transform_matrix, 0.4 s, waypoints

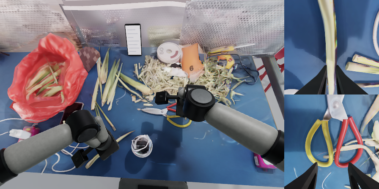R 452 -112 60, -1 -1 -100, 100 -9 0, 45. L 313 168 23, 0 0 -100, 76 65 0, 13. Camera 227 0 638, 45 8 -89, 5 -100 -6
right matrix: 0.092 0.996 -0.005 0.452 0.996 -0.092 -0.007 -0.112 -0.007 -0.005 -1.000 0.060; gripper: 0.045
left matrix: -0.646 0.764 0.004 0.313 0.764 0.646 0.002 0.168 -0.001 0.004 -1.000 0.023; gripper: 0.013

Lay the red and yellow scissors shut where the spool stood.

right matrix: 0.088 0.996 0.005 0.455 0.996 -0.088 -0.005 -0.113 -0.004 0.005 -1.000 0.060; gripper: 0.046
left matrix: -0.645 0.764 0.007 0.312 0.764 0.645 -0.004 0.165 -0.008 0.003 -1.000 0.020; gripper: 0.012
